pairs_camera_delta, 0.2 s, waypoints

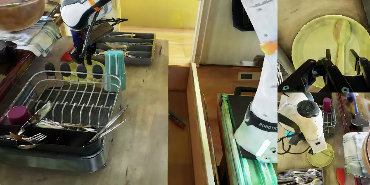R -218 -115 1030, 0 77 64, -54 54 -65, 35. Camera 636, 0 -77 -63

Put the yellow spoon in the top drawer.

position x=-25 y=+21 z=+13 rotation rx=-0.3 ry=-0.2 rz=-0.6
